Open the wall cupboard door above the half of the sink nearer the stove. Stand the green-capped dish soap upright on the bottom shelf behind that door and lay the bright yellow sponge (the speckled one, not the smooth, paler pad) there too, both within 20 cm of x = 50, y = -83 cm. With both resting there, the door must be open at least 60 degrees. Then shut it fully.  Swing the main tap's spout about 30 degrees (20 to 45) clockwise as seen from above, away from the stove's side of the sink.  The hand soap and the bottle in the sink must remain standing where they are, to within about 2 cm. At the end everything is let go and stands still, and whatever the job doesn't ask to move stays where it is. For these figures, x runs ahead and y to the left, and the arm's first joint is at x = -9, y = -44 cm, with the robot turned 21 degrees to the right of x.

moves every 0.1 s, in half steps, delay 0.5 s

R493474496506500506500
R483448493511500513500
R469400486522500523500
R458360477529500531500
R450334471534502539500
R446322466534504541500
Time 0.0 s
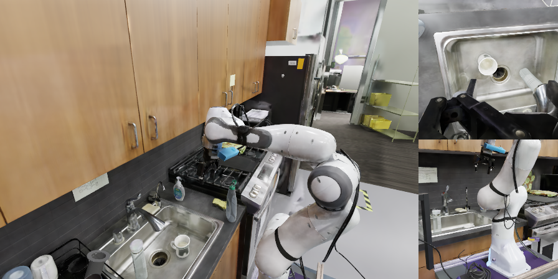C521 R493632452485598485448479417089e589578376

R440322468533504543500
R436328472533504540500
R426334481531502539490
R419338486529502539490
R410342494528502536474
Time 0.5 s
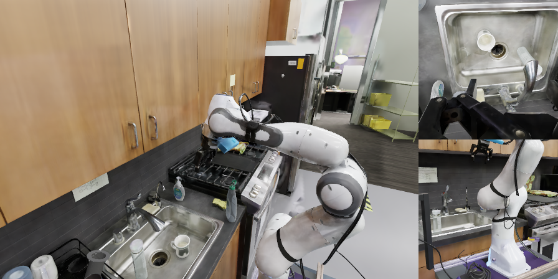C521 R486609450468595502452486414089e592581373

R403344498528502536482
R403358502524502531472
R408374507522502526482
R424404511516502520485
R441428513513502514494
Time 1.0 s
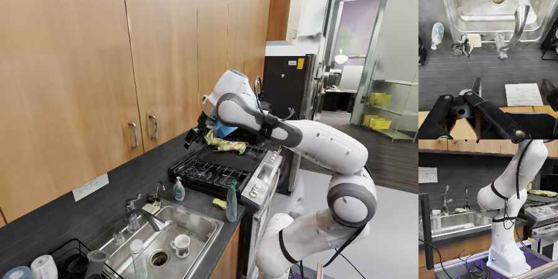C521 R474577446445580523454494411076e595583370

R463458514507504508500
R478476511503504504500
R489486508
R493490505
R495492504
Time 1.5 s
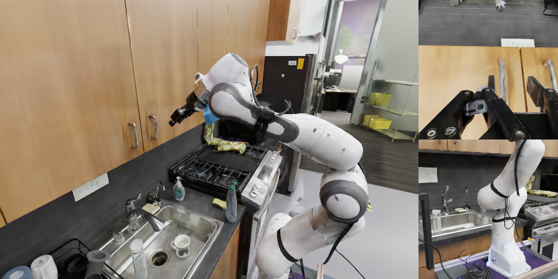C521 R460555445432566533456499410043e590580371

R495494504
R495496504
R498498504
R498498504
hold
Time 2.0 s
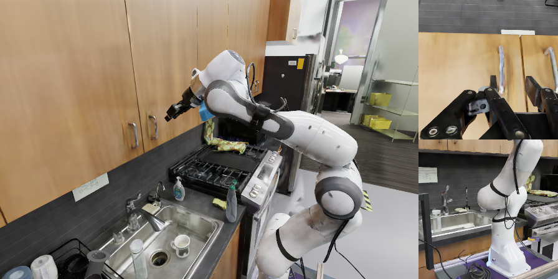C521 R458553446431565533455498411043e587579372

hold
hold
hold
hold
hold
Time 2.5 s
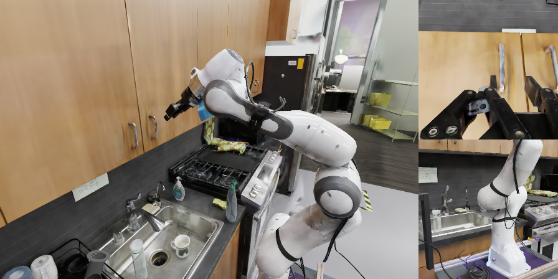C521 R457552446432564534454499411043e587578373

hold
R481520510
R464538521
R437564536
R421584546
R422584544
R432576538
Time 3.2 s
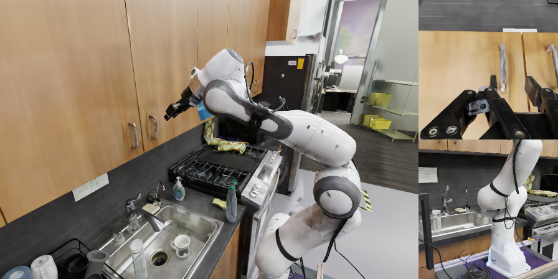C521 R457552447432564535454499411043e585578373

R447560526
R461546518
R478528506502498501460
R493516501502498501460
R500508496502498501461
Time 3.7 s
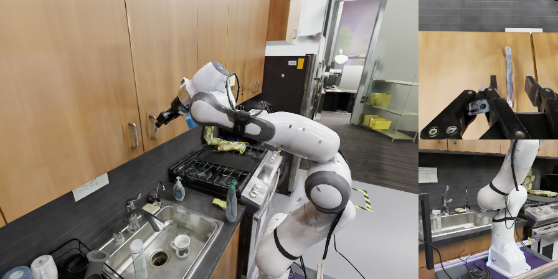C521 R444564455432565535453499412043e580576376

R506506494502498501471
R506506494500498500481
R511506501500500500489
R511506501500500500489
R511506501500500500489
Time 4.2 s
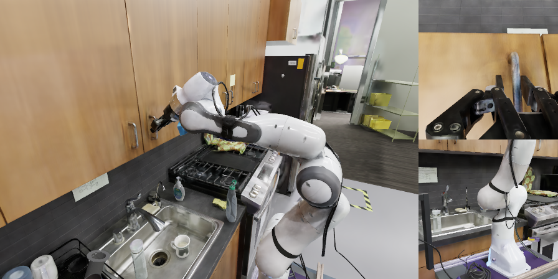C521 R438569458432564535453499412020e576574378

R509506500
R508506502
R505506503
R503506504
R514506499499498497490
R528506495499496497490
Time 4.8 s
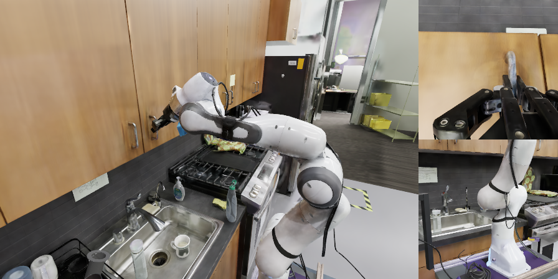C521 R438569457432564535454499411012e577575378

R557506483499492497490
R585506473499490497490
R624508465499486497490
R651508461499484497490
R672508464498482499490
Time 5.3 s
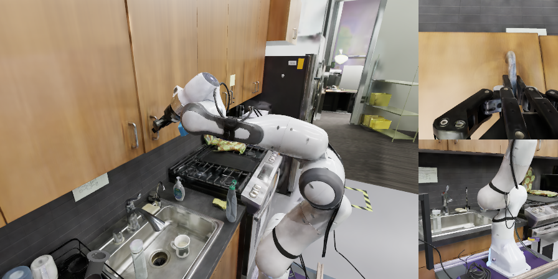C521 R439569456431564535454499411012e580576377

R680506470498482499490
R682506483498482499490
R677506491500482500490
R670506506500482500490
R663506513501482498490
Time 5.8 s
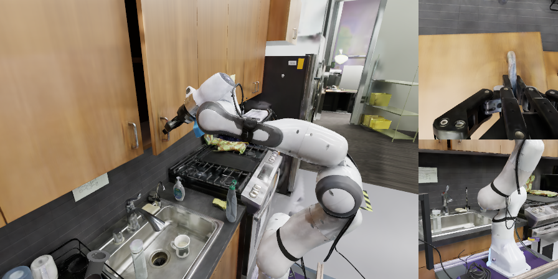C521 R460569450429564529462500408012e595583372

R658506524501480498490
R654506531501480498490
R651506541500480496490
R650506547501480494490
R647506557500480491490
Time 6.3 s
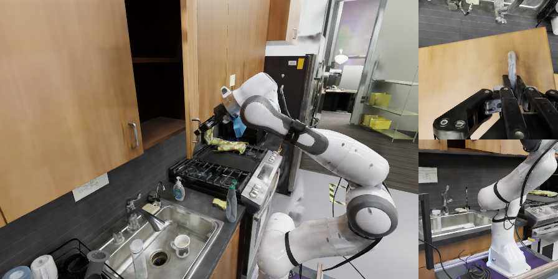C521 R490569448426563522471499404012e612595368

R643506564500480491490
R640506573500480491490
R637506579499480488490
R634506588499480488490
R630506596499480488490
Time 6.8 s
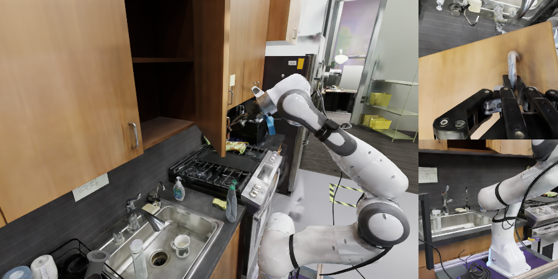C521 R519569456422561514481499402012e622605370

R622506602499482486490
R616506606499482486490
R598506596500484484490
R584506589500488484490
R565506569501492482490
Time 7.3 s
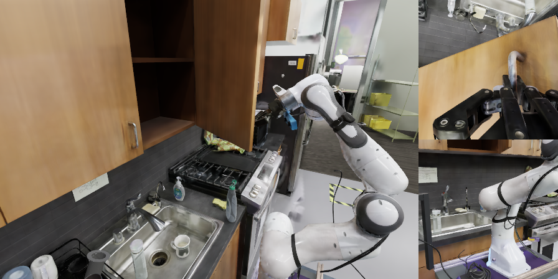C521 R543569471420559506493500400012e626607381

R551506553501494482490
R535504532501498482490
R524504518501500482490
R518504510501502482490
R515504506501502482490
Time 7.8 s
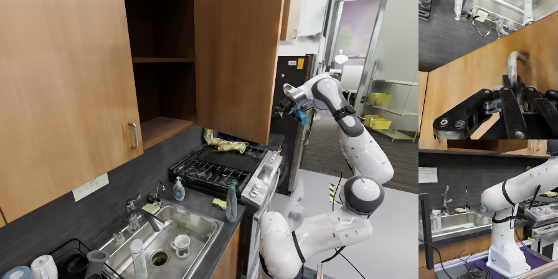C521 R559569488418558497503499400012e625606397

R514504503501502485490
R514504503501500485490
R512504502500500487490
R511504501500500491490
R512502499
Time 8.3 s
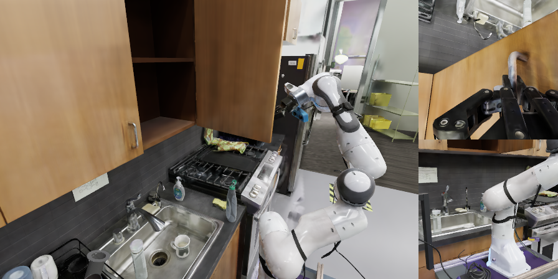C521 R562569491419559496504499400012e623604403

R510502499
R508502498
R508502498
R507502495
R507502495
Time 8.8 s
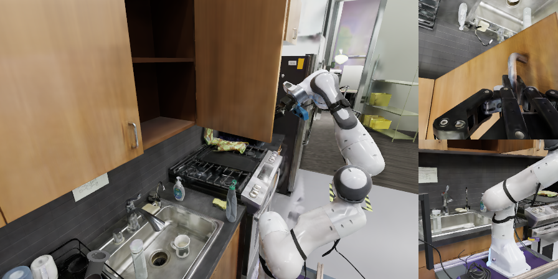C521 R562570492423564497504499400012e621602403

R507502495
R507502495
R507502495
R507502495
R504500497500500500520
R500500500500500500520
R526502503500500500519
R543494505502500505510
R571492500502500508500
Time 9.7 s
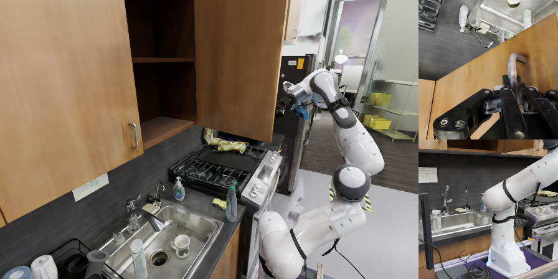C521 R563570492423564497503499400012e620601404

R591492495504502509500
R582496470504508509500
R564502448505512507500
R529512409504520505500
R498522378505526503500
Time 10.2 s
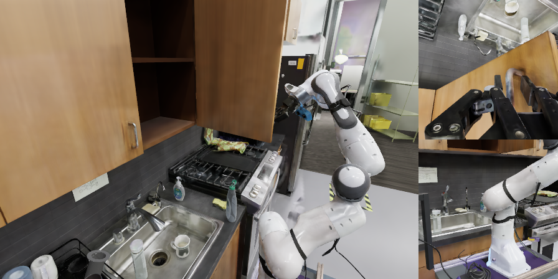C521 R570574492426567496503497400032e621602403

R466532361505534503500
R441538357505542503500
R412544373507548508500
R389548390508552511500
R361552420510558515500
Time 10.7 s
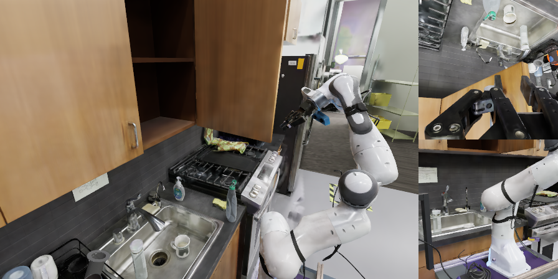C521 R587578482427569501496497400032e624605390

R341554441513562518500
R320556466515566522507
R307558482516568525507
R310562495514568524507e395572361
R319564502514568524500e385558376
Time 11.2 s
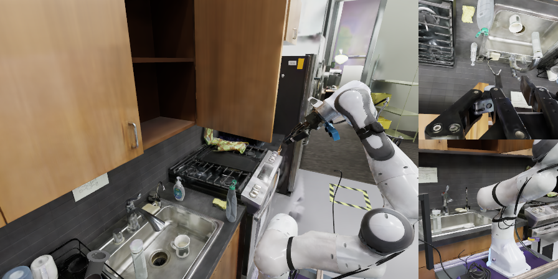C521 R578588461436573525464500407032e620615354

R344570511512566520505
R366576521509564516500
R391584530508556515511
R408590536506552515507
R428598545501546514519
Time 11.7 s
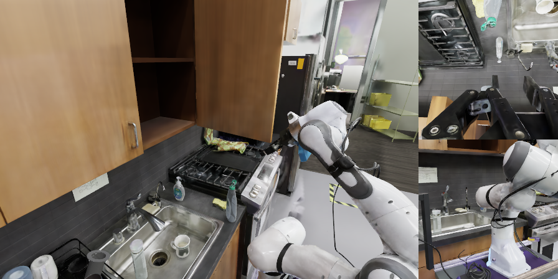C521 R548601460449569552431503428040e606623331

R444604554498542512513
R465614565493536510524
R479620573490530506514
R490610572488524505522
R497598569488520505513
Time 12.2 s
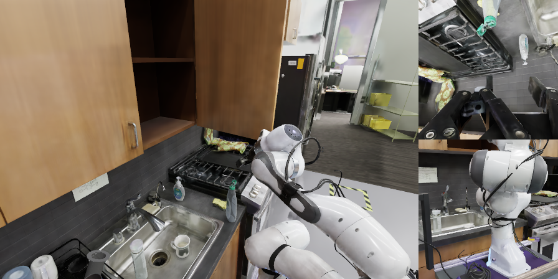C521 R533618466467569564413504451054e590621322

R495568556493516508512
R492544544498514508506
R488516530502512508500
R486496517506510510500
R483482511509508512500
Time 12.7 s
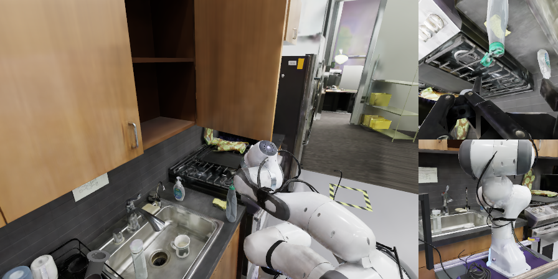C521 R532642476479577561407503464084e581610324

R483476507512508511500
R483474507512508511500
R483474507512508511500
R485480503509506509500
R489488499505504507500
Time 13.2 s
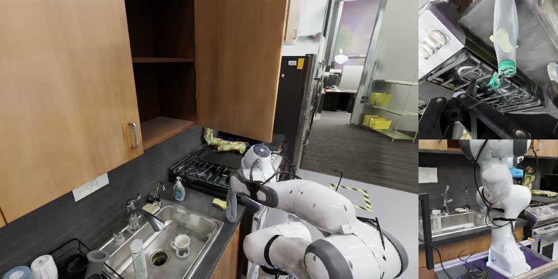C521 R533651481482581557406502467090e577600331

R494494494504502505500
R498500495
R500504496
R502506496
R501504498
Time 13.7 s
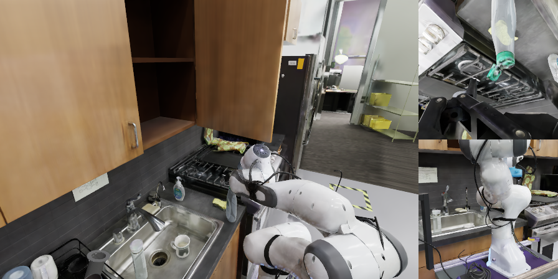C521 R531647483481577560405500470090e576600330

hold
hold
hold
hold
R506518506500482500500
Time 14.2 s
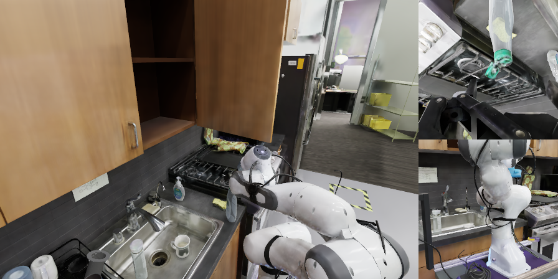C521 R531647482480576562405499470090e577601329

R511536508500464500500
R516556513500444500500
R513568514499432502500
R509576516502426501500
R508580518504424500500
R506584522504432500500
R503586524505440498500
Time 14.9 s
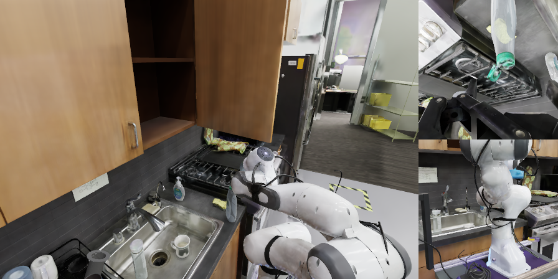C521 R533651482474576560408499460090e582601332

R498586529507454499500
R494588533507462499500
R487586536505472498500
R479584539506478497500
R476572539503486495500
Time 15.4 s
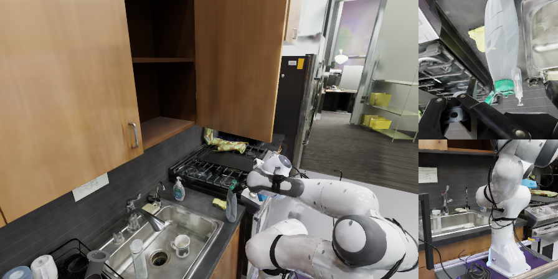C521 R534665484448573544433496426090e599599344

R477560538502490492500
R490542531502494492500
R502526526502496492500
R510516519501496494500
R512510516502496496500
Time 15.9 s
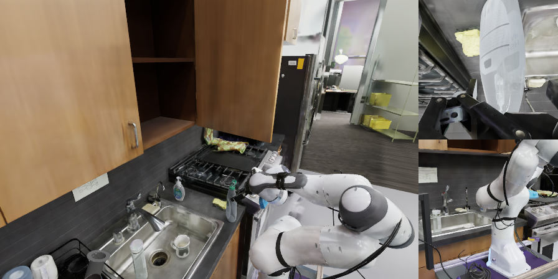C521 R529678487438569538445497416090e610596361

R511508513
R509508512
R508506511
R502504508
R500504504
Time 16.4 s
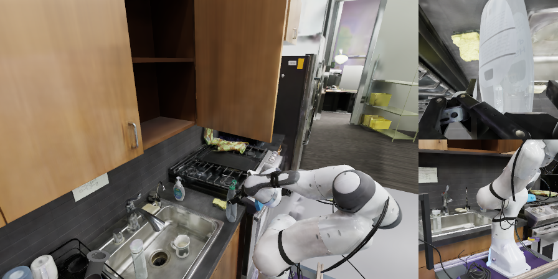C521 R527683490439570537446498416090e611592372

hold
hold
hold
hold
hold
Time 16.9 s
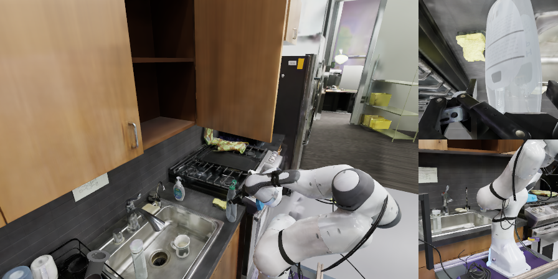C521 R528683491439570537448499415090e611592373

hold
R501498498500500500460
R501498498500500500460
R501498498500500500460
R501498498500500500460
R501498498500500500460
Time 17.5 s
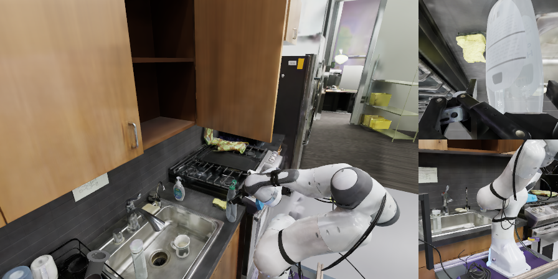C521 R528684491439571536448499415090e611592374

R501500498500500500460
R501500498500500500460
R501500498500500500460
hold
hold
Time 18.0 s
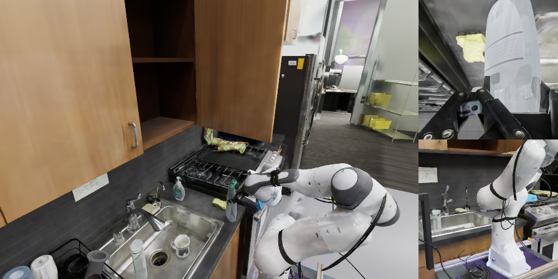C521 R528684491439570536448499415057e611592374

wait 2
R501474498
R499450497
R498406499
R496366503
R489340494503506504490
R484330484502508505490
R472336460502510505490
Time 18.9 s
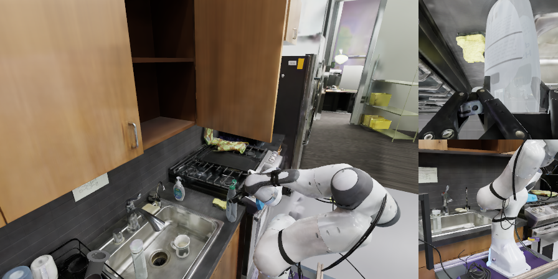C521 R528683491440571535449499414056e610592371

R464344440501510507490
R454352430501512507490
R449358427501512507490
R437354436501512507490
R428350445501512507490
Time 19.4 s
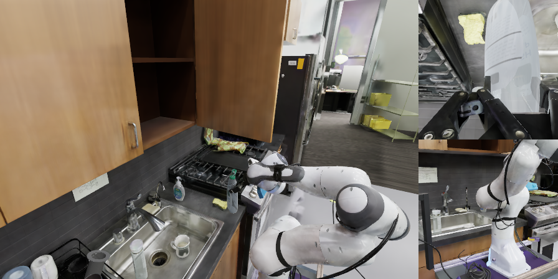C521 R527661488441573536448500414056e607596357

R412342461501512507490
R401336473499512506490
R389334487497510505490
R381334497494510506490
R375336508495510504490
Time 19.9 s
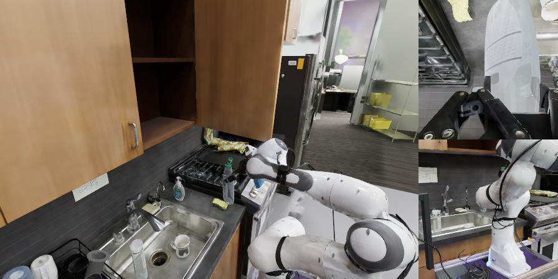C521 R519637476443572539444501417056e605603344

R372340515494510503490
R368342517494508503490
R367340519494508503490
R365340518494508503490
R366338516495510504490
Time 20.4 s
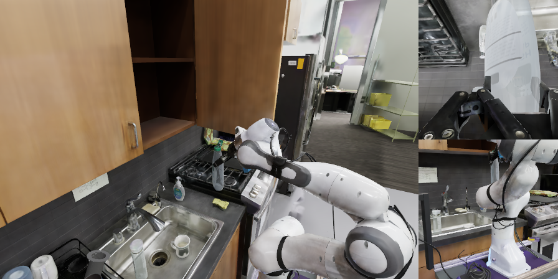C521 R503610471444570544439502420056e600599346

R364336515495510504490
R367336519495510504490
R372338526495508504490
R376340535496508503490
R390356543499504502490
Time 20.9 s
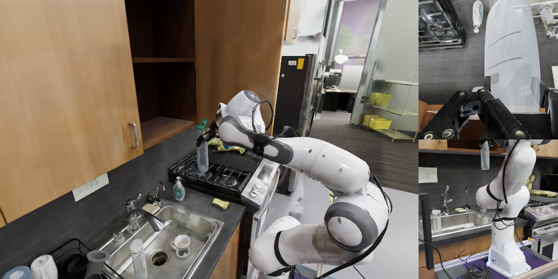C521 R483585471446571546436502423056e589586356

R401370549499502502490
R420398547499500502490
R437420545
R454446534
R466462525
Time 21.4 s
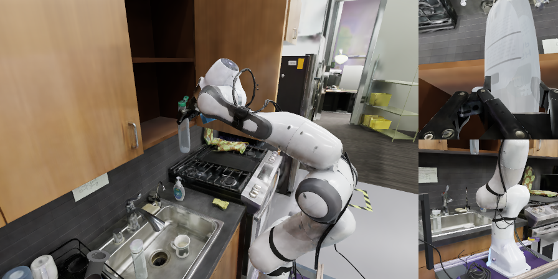C521 R464559471446571545436500423056e574576369

R476474514
R481478510
R485482508
R485482508
R485488508
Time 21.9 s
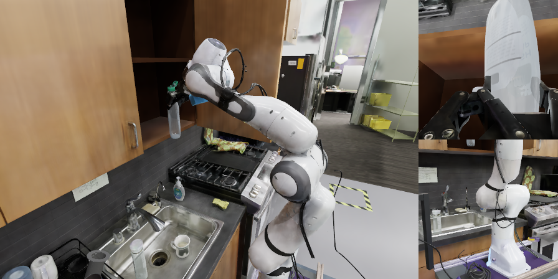C521 R455548476445572543438500422056e563572381

R487492507
R493496505
R496498503
hold
hold
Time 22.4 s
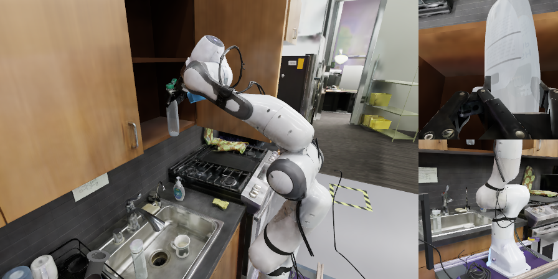C521 R454546477446571544437500423056e561572383

hold
hold
hold
hold
hold
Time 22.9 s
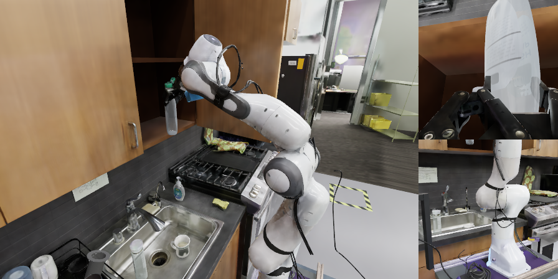C521 R452545478446571545436499423056e558572385

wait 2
R478504504
R453506511
R417508523
R387508537
R375504546
R372502551
R389502549
R408500544
R433506536
R450510530
R468506521
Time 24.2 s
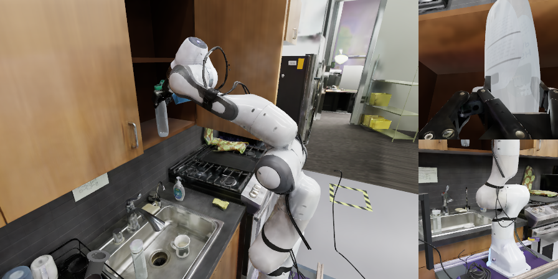C521 R437549480447572545436501423056e551572392

R481500515
R489494508
R490494506
R490496506
R490498506
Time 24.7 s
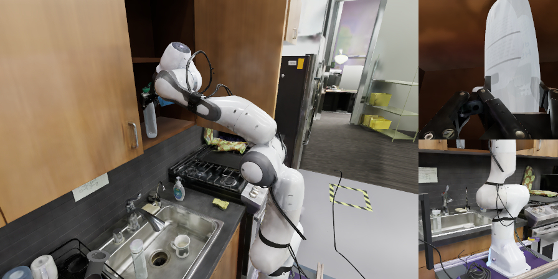C521 R425552486447572544436500423056e542574400

R493500505
R495500504
hold
hold
hold
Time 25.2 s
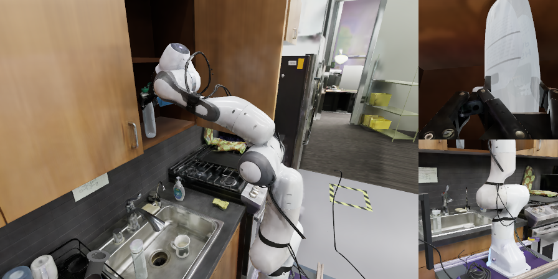C521 R424551486446571545436500423056e541575401

hold
hold
R501506498
R503512499
R503514499
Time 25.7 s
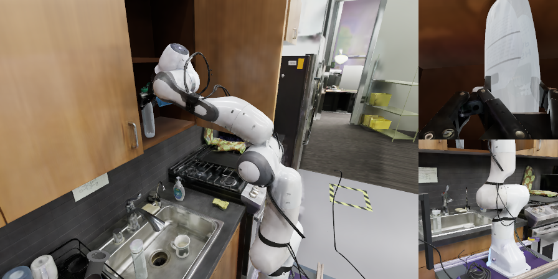C521 R423551487445571545436499423056e540575402

R503518499
R503516499500498500534
R505514498500498500534
R507512495500498500534
R510516494497498496526
R512522495496498495516
R512526495496500495507
R512526495496500495500
R512520495
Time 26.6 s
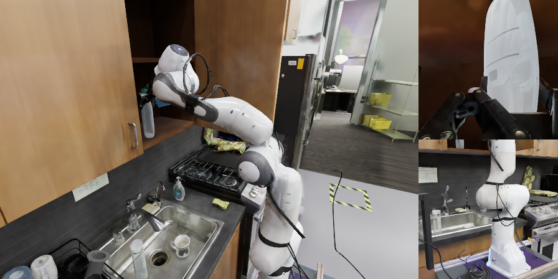C521 R422551487444569546436499423073e540575402

R511512497
R508504498
R504500497
hold
hold
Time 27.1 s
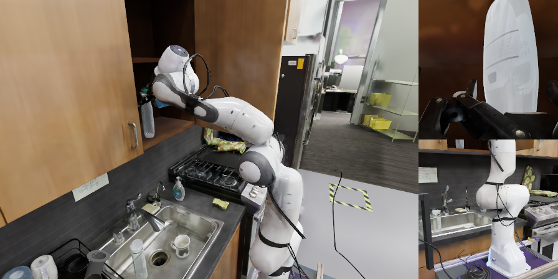C521 R423553487445570545436500423089e541575401

R517498486
R537496470
R565492447
R589488428
R614496432
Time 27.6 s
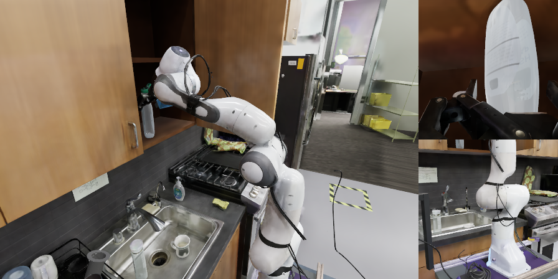C521 R424553486445571545436499423089e543574399

R628506444502500496500
R643526484499502493500
R650542517498502492500
R650560542497502489500
R645568551497502489500
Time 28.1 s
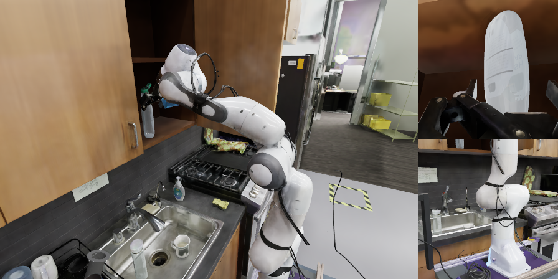C521 R433551478445571544436498423089e551573392

R628586544497502489500
R612598533497502489500
R587620520497502489500
R569634512499502490500
R555650507499504490500
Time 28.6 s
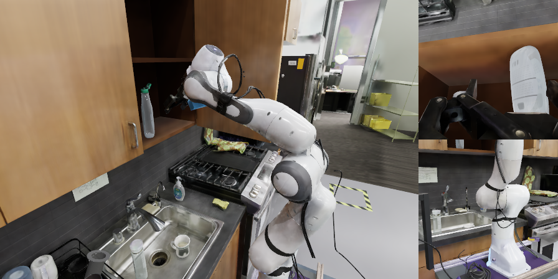C521 R462557482449574544434499425089e566573379

R551658507499504488500
R550660509502504488500
R552660510502504488500
R553658511503504486500
R553654511503504486500
